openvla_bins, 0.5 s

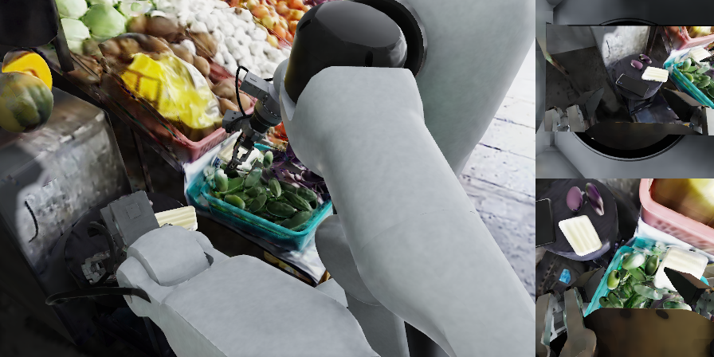R -98 -45 1084, -53 57 63, 17 -65 74, 98. L -239 113 705, -46 4 89, 82 -37 44, 98. Camera 687, 0 -75 -66

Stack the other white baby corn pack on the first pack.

146 105 166 128 163 162 255 128 128 128 128 128 128 255
